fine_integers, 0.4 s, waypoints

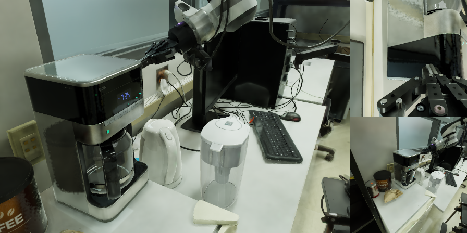R 732 -96 472, 64 63 -44, -70 71 1, 0. Camera 407 512 654, 31 -84 -44, -94 -35 0
73225,-9590,47213,-7741,19123,5013,0

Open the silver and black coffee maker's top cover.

73698,-8082,47866,-7710,19301,4743,40
